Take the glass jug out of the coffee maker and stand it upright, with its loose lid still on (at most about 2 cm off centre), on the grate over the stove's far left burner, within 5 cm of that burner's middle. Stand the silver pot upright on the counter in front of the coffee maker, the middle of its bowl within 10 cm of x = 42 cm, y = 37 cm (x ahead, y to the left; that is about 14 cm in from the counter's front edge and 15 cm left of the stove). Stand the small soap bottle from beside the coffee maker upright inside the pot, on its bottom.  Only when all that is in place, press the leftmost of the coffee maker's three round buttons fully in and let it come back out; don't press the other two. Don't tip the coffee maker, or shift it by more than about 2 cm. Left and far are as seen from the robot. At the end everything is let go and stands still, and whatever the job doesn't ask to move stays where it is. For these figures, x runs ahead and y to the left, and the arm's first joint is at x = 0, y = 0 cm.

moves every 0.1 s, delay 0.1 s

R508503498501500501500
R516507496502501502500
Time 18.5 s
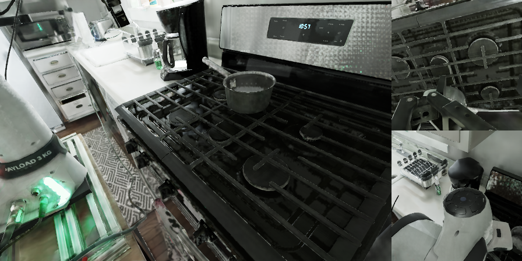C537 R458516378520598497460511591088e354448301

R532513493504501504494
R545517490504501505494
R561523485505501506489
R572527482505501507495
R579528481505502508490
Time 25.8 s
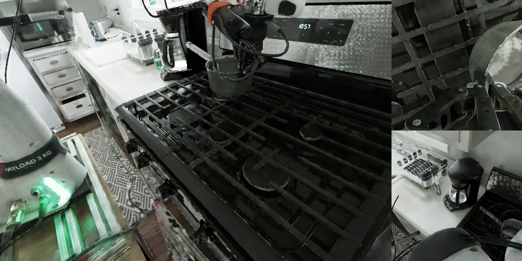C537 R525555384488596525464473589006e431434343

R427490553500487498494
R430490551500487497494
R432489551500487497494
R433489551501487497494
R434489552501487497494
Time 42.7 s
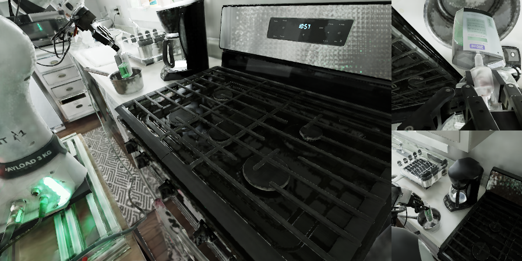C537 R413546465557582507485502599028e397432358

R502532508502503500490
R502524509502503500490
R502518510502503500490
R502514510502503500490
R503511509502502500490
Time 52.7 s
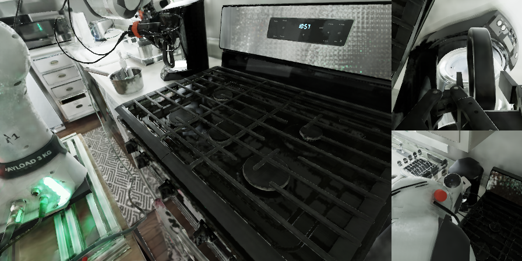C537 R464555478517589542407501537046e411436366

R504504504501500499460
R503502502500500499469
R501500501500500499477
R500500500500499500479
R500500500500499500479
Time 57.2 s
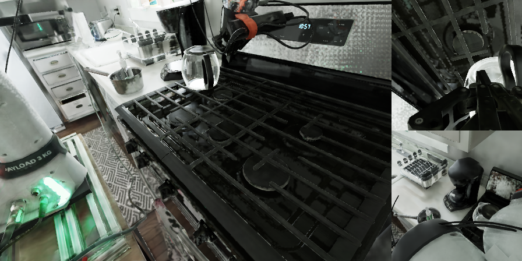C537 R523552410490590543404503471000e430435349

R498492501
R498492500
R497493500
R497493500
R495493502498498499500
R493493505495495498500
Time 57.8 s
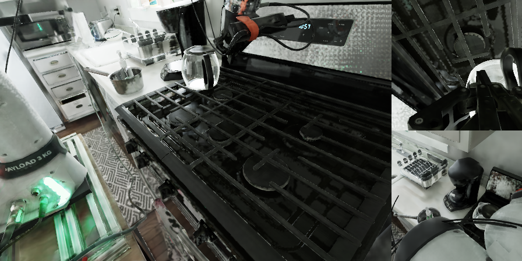C537 R524552410490590543405504470000e431436350

R489493509489490495500
R485494514485487494500
R483494519481484492500
R483493521479483491500
R486494518480484491500
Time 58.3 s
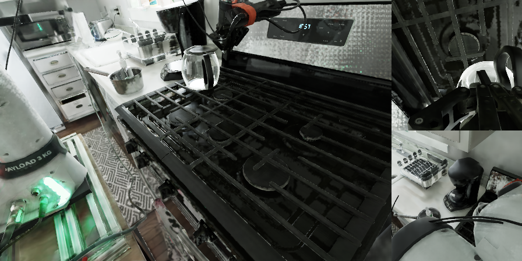C537 R520550414491595528410505456000e429435351

R489495514482486492500
R492496508485489494500
R494498504487491496500
R495499501490494497500
R495500500491495499500
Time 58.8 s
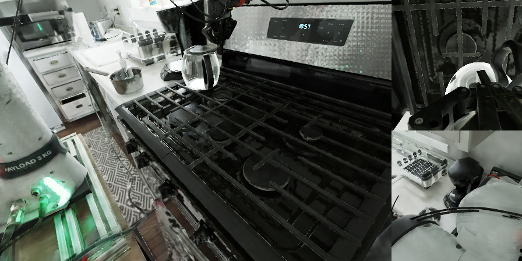C537 R517548421498599510420504441000e426435354

R495500499492497499500
R496500499493497500500
R496501499493498500500
R497501499494498500500
R497502498495499501500
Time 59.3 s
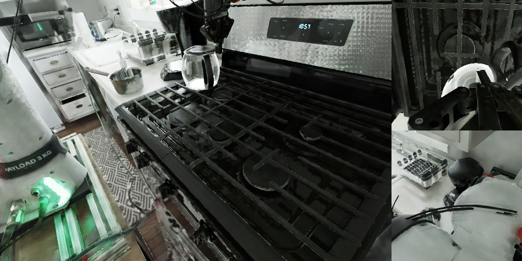C537 R516547421500600505422504437000e425435355

R498502498495500501500
R498502497496500501500
R498502497496500501500
R499502498496500501500
R500502500
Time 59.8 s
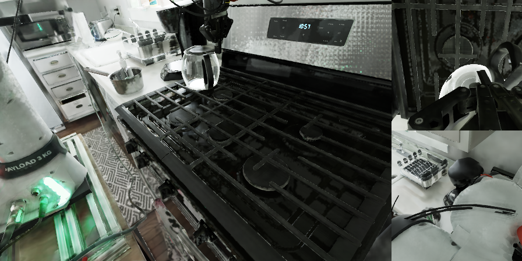C537 R515547421500600502423502436000e425435355

R500502501
hold
hold
hold
hold
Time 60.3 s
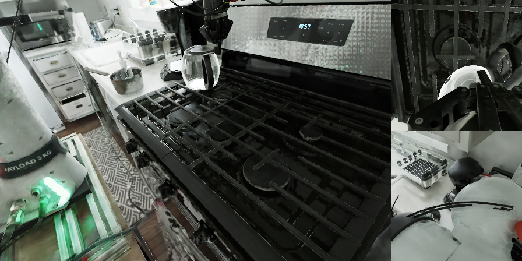C537 R515548421500600500423500436000e426436356

hold
R499502500
R499504502
R497505504
R496505506
R495504508
R494503509
R495502510
R495502510
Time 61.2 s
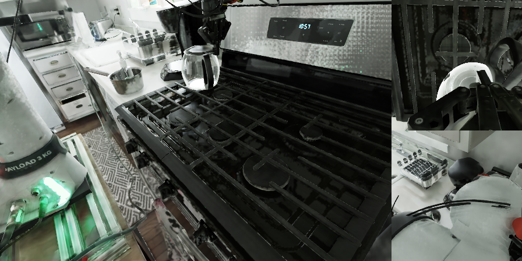C537 R513549423499600500423499436000e426436357

R496502509
R497502508
R498502507
R498502506
R500501505
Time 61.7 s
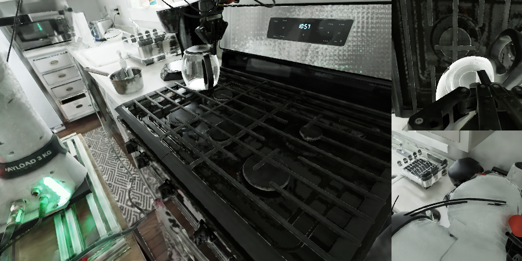C537 R511549426499600500423499436000e426436357

R501501504
R501501503
R501502502
R501502502
R501502502
R502501502
R502501502
R502500501
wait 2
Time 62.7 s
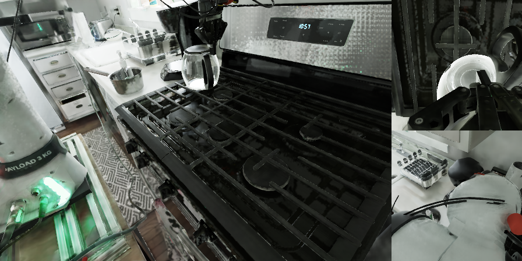C537 R511549427499600500423500436000e426436358

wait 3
R505498493
R511496487
R514488481505504502514
R516481475510507505506
R512472473517511508514
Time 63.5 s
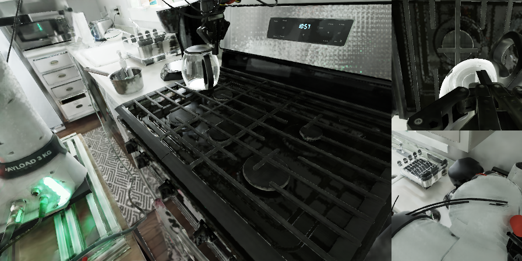C537 R514549424500600501421500438006e426436357

R506465473523512511506
R495465472526513512520
R483468471527514513511
R470477471526513514521
R461483473526513513512
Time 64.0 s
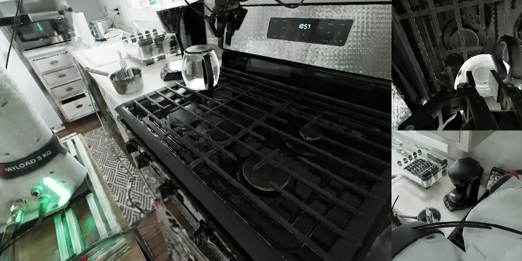C537 R520540415492596526410505456027e425433348

R459488477524511512517
R460490480522509510510
R466491484518506507510
R472491488515504505500
R479490493511502503500
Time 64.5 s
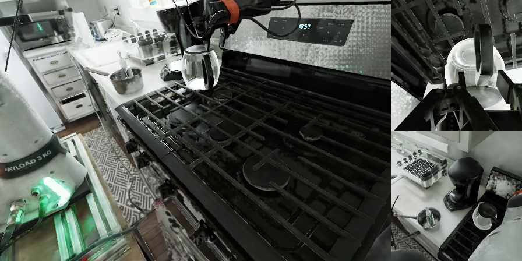C537 R511539408487586549404501472046e419430339

R484490497508500501500
R488490499507499500500
R490491500506499500500
R492491500506499500500
R492492500506499500500
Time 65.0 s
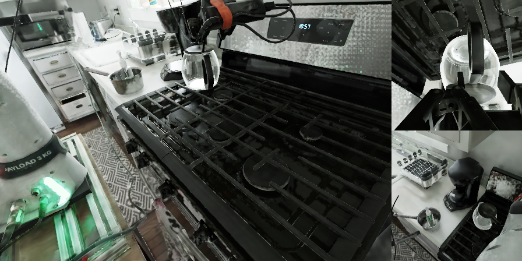C537 R508538406486584552404500474048e417429336

R493493499505499500500
R495494498503499500500
R496496498
R498498499
hold
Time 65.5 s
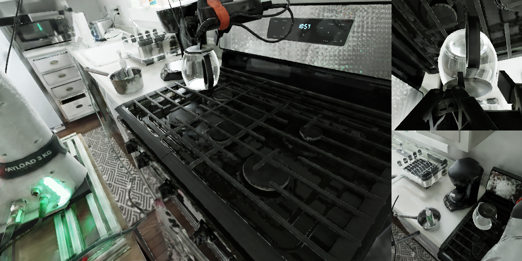C537 R506536406486582556404502473048e415429334

hold
R501502501
R502502501
R502502501
R502502501
R502502501
R502502501
R502502501
R502501501
R502501501
R502500501
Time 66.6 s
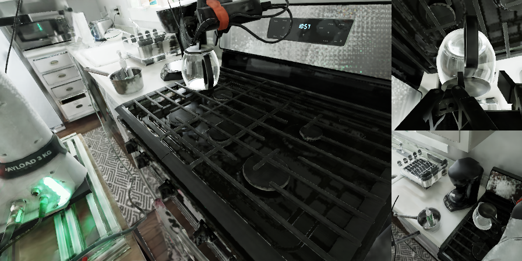C537 R506537406486582556404502473048e415428334

R502500501
R502499501
R502499501
hold
hold
hold
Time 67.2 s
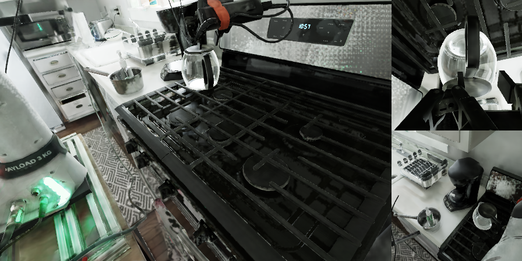C537 R506537406486582556404502473048e415429335

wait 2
R498507505
R497515510
R496527518500499500500
R495538524
R497544527
R498547527499498497500
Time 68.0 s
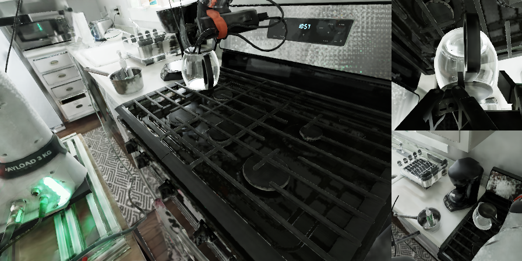C537 R504543411483581557404500472048e418430338

R499542523499499497500
R500535520499499497500
R502527516499500497500
R503521513499500497500
R504513508500500497500
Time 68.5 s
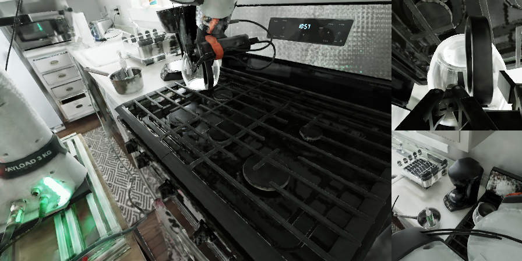C537 R502556419482581556404499470048e425433347

R504507505500500496500
R505503502500501496500
R504501501499501496500
R503501501499501497460
R502501501499501497460
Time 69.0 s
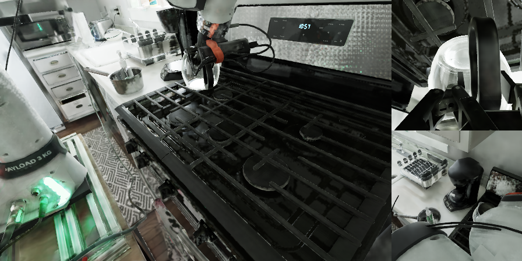C537 R503558420482581556404500470047e426434349

R501501500499500497460
R500501500500500498464
R499501499500500499473
R498501498500500500479
R498501498500500500479
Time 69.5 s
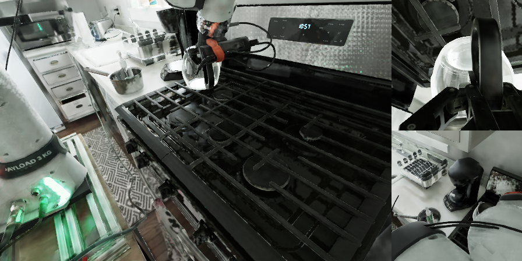C537 R504558421485582556404502471021e426434349

R498501498500500500479
R498501498
R498501498
R498501498
R498501498
R498501498
R498501498
R498501498
R498500499
R498500499
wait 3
R499491500
R500482500
R509471495500501500490
R519460491500503501490
R536460483500506501490
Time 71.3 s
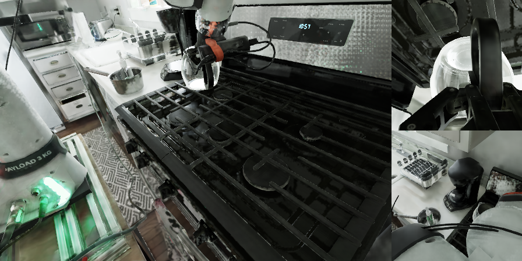C537 R503558420485582555405503470021e425433348

R551463477501508501490
R553476478502508502490
R549489482502507502490
R536502491501505503490
R527510500501502503490
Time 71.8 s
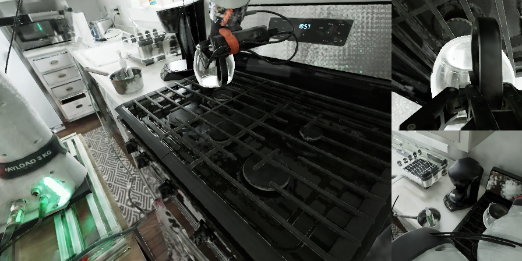C537 R516553410491583555402504478021e427433345

R519509506
R517505509503500501490
R516500510504500501490
R515500508503500501490
R514501508
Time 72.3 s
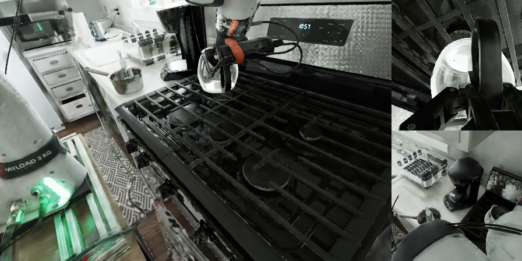C537 R518558409490584554402502479021e431435348

R514501507
R513501507
R513501507
R513500506
R513500506
R513500506502500501524
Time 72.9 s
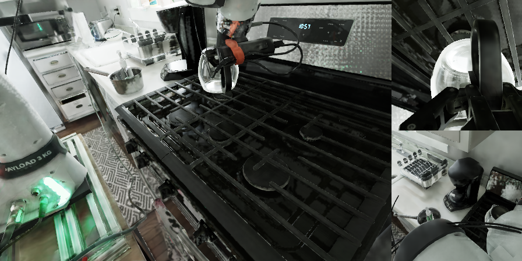C537 R518559409490583554402502479021e431436349

R512500506502500501524
R511500506502500501524
R509500505502500500516
R505498503501500500508
R502496502
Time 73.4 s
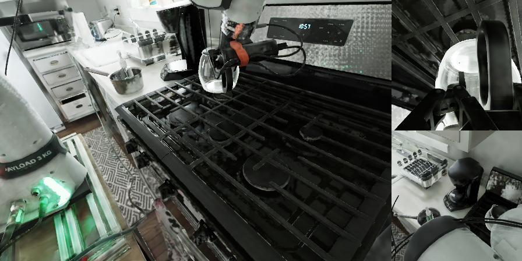C537 R521560411490583556402501480045e434437350

R499495500
R498496500
R497497499
R497497499
R497497499
R497497499
R497497499
R497498499
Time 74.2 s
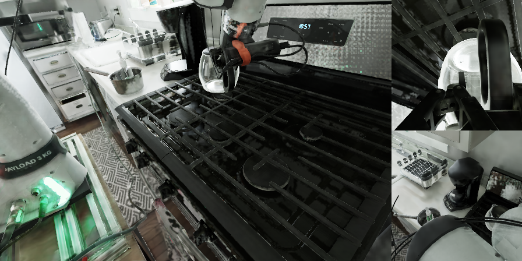C537 R522559411490582556402502480045e434437351

R497499499
R496500498
R496501498
R497501498
R498501498
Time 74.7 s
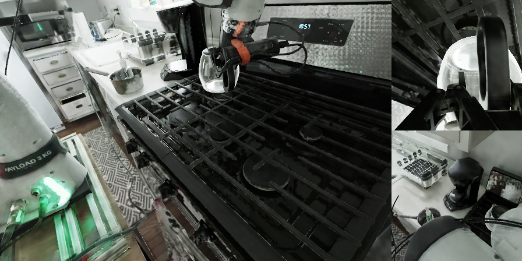C537 R522559411490582556402502479045e434437350

hold
hold
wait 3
R502492494
R503484488
R503469479
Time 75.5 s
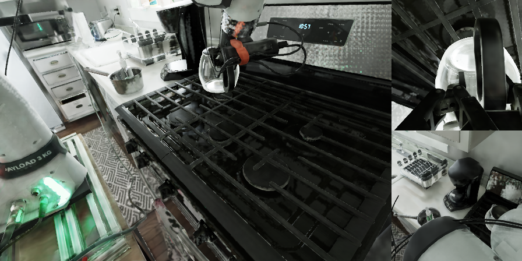C537 R521558410490582556402501480045e433436349

R502458472
R498448468
R495442467
R475453493497501499494
R457466520494503497494
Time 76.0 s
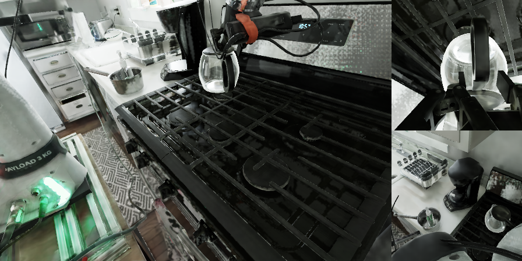C537 R523543401491583555402502480045e426432342

R441484545491503497490
R434496560489504495500
R433505563488504494491
R436509560488505494495
R439513557489505494491
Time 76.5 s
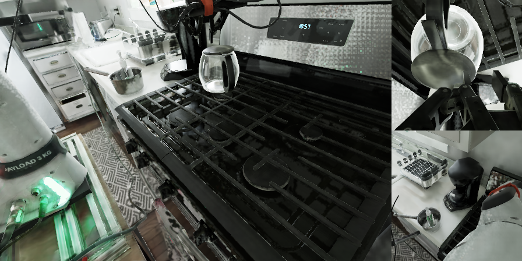C537 R502537417496590544402503483031e412428336

R443515555490506494495
R444519555490506494492
R445522556490506494500
R446525557490505495492
R447530559490505495500
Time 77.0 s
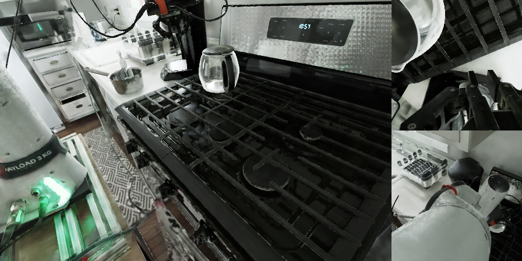C537 R478541438505596529401509487020e407428339

R449534561491505496492
R450535565491505497500
R451535569491505497492
R450536571490505498500
R450537571489505498492
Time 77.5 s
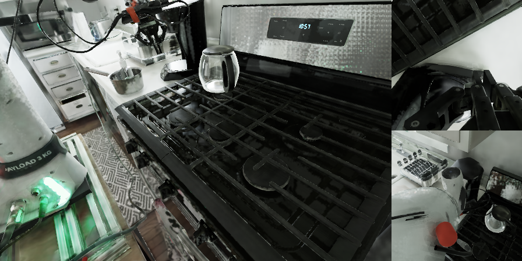C537 R456551456514598517402515491009e409430350

R451538571488505498500
R461540574490505499493
R470542577491505499500
R485544578493504500500
R496546579494503500500
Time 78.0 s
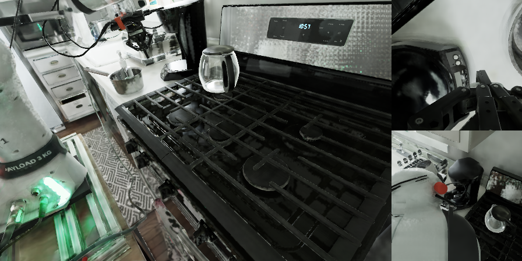C537 R438560479518598506402518494000e414439370

R505545571495502500500
R509544563496501500500
R510542548497501500500
R510540535497500500500
R508536522497500499500
